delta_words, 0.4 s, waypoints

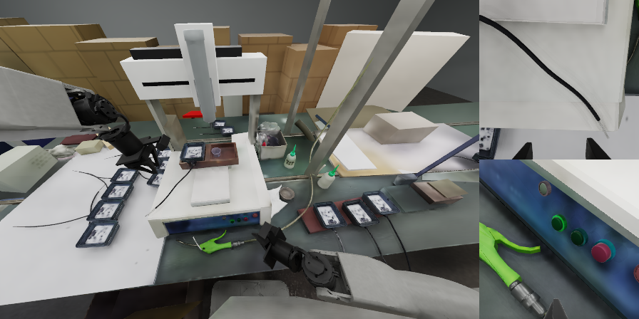R 50 539 131, -67 53 51, 59 -2 80, 0. L -294 350 294, 20 98 3, 14 0 -99, 32. Base. Camera 700, -1 73 69, 100 1 0

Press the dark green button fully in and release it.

R left 1 up 1 near 2 tipaway 0 L up 1 near 3 open 1 B500500500
